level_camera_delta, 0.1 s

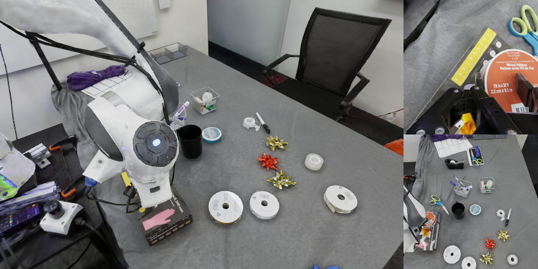R -202 513 396, -36 81 45, 42 -29 86, 45. Camera 618, -3 67 74, 100 5 0

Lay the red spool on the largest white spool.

R545469483499510503460
